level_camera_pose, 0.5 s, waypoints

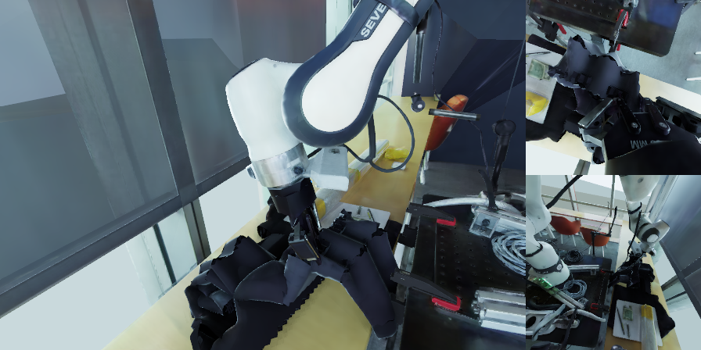R 69 339 371, 28 95 -10, -25 -3 -97, 33. Camera 515, -4 41 91, 100 9 0
R517585343528595490475497403033

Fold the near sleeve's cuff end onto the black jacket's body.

R500573356544588485483492402000
